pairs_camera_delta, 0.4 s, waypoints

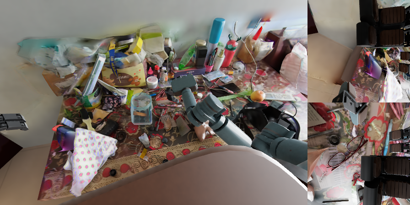R 134 -38 779, 23 67 71, -33 74 -59, 68, tips -75 -66 114, -90 -144 119, -68 -158 116, -14 -81 61, 5 -92 53. L -482 121 444, -17 48 86, 48 -72 49, 114, tips -78 57 118, -104 184 107, -79 197 103, -12 82 60, 8 92 53. Base. Head -22 49. Camera 627, 0 -65 -76

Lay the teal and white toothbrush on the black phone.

R: position x=-18 y=+8 z=-22 rotation rx=+5.5 ry=-1.5 rz=-9.2 grip=+4 index index_x=-1 index_y=-1 index_z=+0 middle middle_x=-1 middle_y=-2 middle_z=+0 ring ring_x=+0 ring_y=+0 ring_z=+0 little little_x=+0 little_y=+0 little_z=+0 | L: position x=+0 y=+0 z=+0 rotation rx=+0.0 ry=+0.0 rz=-0.1 grip=+2 thumb thumb_x=+0 thumb_y=+0 thumb_z=+0 index index_x=+0 index_y=-1 index_z=+0 middle middle_x=+0 middle_y=-1 middle_z=+0 ring ring_x=+0 ring_y=+0 ring_z=+1 little little_x=+0 little_y=+0 little_z=+0 | base forward=+0 left=+0 turn_left=+0.0 | head pan=+0.1 tilt=+0.0
